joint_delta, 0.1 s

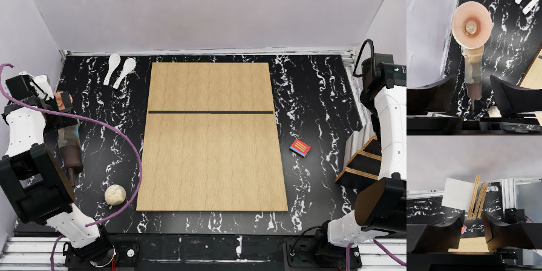R joints -8 86 92 -91 47 83, 238 -446 254, -6 -74 -68, -100 8 0, 43. L joints 28 93 70 -33 8 6, 352 468 114, 55 13 -82, 32 -95 6, 86. Camera -185 28 953, 51 0 -86, 0 -100 0

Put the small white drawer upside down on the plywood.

R447552493508477567498 L526610568422558519500
